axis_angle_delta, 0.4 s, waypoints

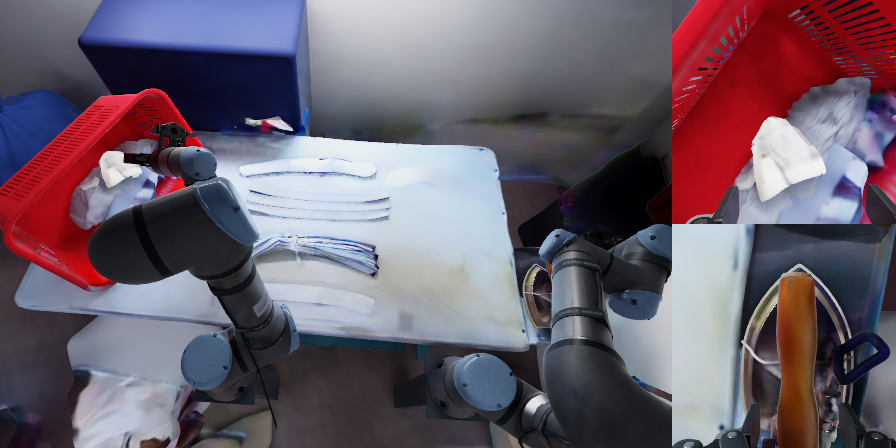R 257 -608 129, 0 0 -100, 13 -99 0, 57. L 525 609 222, 36 77 -52, 41 -63 -66, 87. Camera -90 32 1072, 47 1 -88, 6 -100 2

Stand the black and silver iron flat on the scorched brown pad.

right position: -0.1 0.1 5.0; rotation: 0.49 0.87 0.00 0.2; gripper: 5.7
left position: 0.0 0.0 0.0; gripper: 8.7
